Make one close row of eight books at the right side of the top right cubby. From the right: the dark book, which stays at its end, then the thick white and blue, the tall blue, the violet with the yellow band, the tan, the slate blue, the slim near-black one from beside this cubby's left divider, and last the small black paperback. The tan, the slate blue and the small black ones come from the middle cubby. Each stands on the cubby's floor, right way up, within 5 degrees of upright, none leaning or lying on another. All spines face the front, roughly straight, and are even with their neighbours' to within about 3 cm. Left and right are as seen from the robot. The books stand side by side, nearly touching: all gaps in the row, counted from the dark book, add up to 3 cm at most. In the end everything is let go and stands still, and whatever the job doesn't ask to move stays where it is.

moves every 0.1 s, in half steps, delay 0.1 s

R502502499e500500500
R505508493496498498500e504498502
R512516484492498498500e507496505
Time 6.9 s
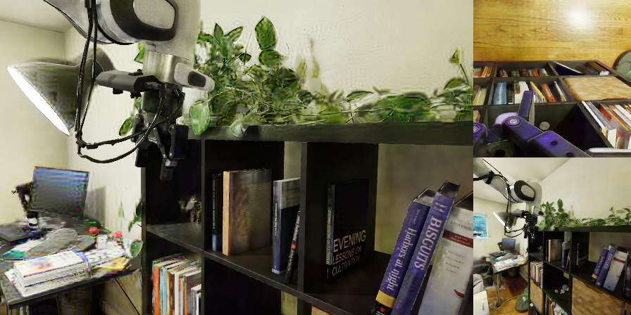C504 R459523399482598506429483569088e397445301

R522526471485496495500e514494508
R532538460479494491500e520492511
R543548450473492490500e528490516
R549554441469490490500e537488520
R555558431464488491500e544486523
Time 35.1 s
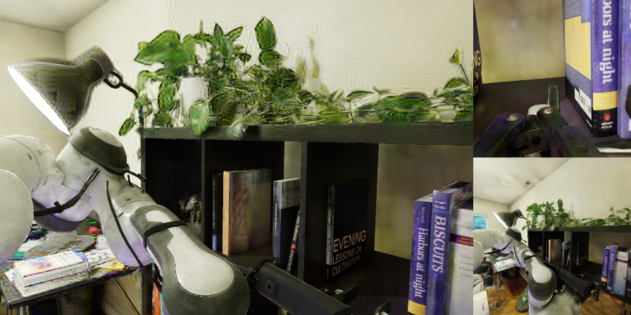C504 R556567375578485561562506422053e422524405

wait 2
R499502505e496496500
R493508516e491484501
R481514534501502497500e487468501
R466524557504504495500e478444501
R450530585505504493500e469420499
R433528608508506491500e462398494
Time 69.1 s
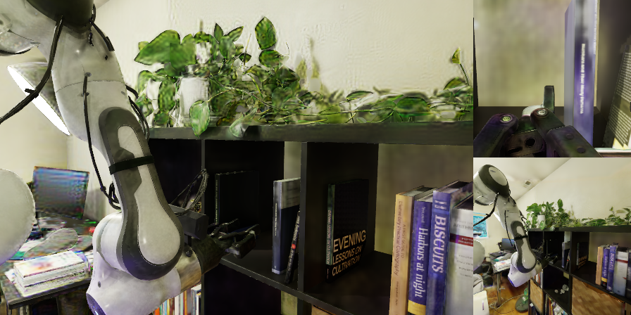C504 R508553430569479569571500429060e422454369

R505500497
R505500497
R505500497
R503500498
hold
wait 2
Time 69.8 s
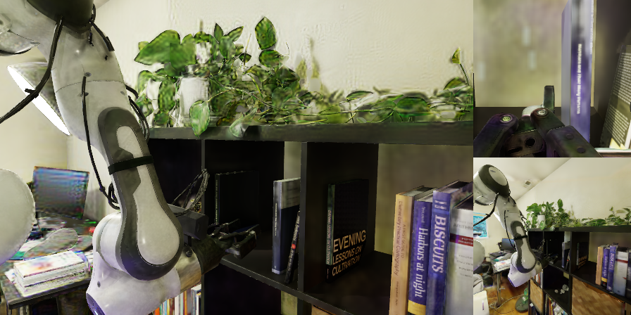C504 R509553429570479568570500428060e422454369

hold
R511510512500500500494
R523518524500500500494
R540532541500502500494
R555546558e475574593
R551546551e472574591
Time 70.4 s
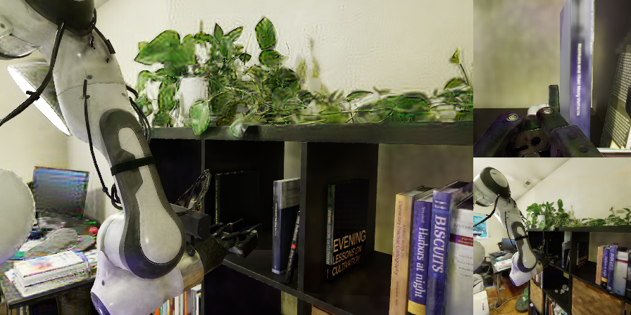C504 R511553431571479567569500427054e421456371

R553548555
R551544556499498498500
R554532554
R555522551500502500500e486558552
R558514547e488550544
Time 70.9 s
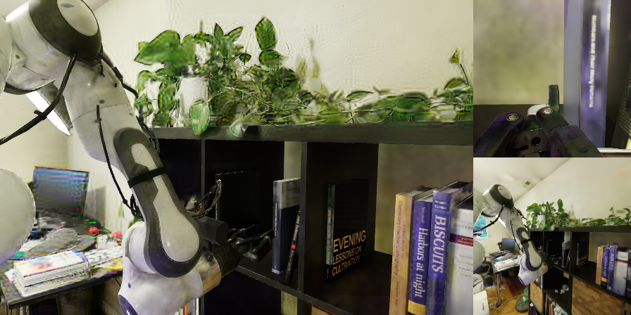C504 R519559441571479567568500427054e418466383

R558510545
R553508543
R548508539
R543508530500502500500e489542532
R541510523498502501481e486542531
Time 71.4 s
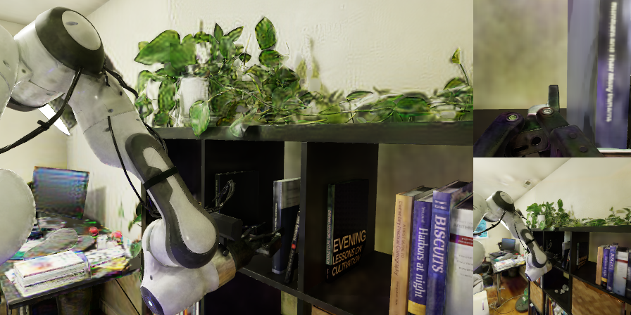C504 R526560449572479566567500426054e417471388

R536510518498500501481
R529508518499498498481
R522508515
R521508513
R525508511e481534523
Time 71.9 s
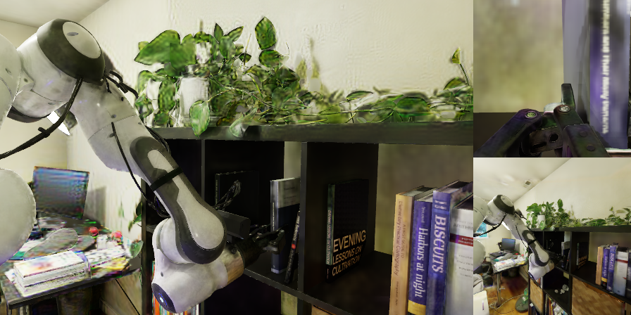C504 R530560452572478565567500426035e416475391

R525508511e478536522
R521508509
R514508508
R510508506
R509508504
